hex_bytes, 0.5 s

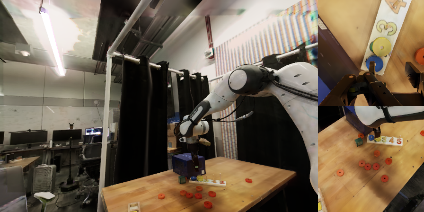R 224 291 879, 7 100 4, -12 5 -99, 46. Camera 379, 1 -14 99, 100 5 0

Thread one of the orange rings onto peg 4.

62C85280D88D8C03C8727
